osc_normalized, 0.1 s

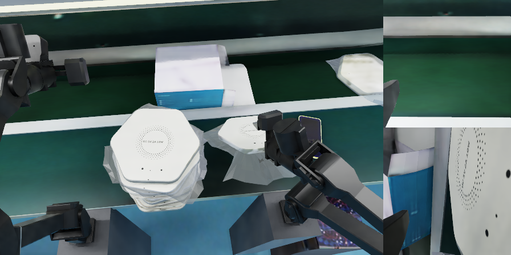R 197 -217 125, 73 23 -64, -64 -8 -76, 79. L 355 308 288, 77 1 -64, 1 -100 -1, 86. Camera -124 2 764, 50 -4 -86, -9 -100 0

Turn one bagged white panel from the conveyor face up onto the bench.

[0.004, 0.011, -0.008, -0.030, 0.002, 0.014, -1.00, 0.000, 0.000, 0.000, 0.000, 0.000, 0.000, -1.00]
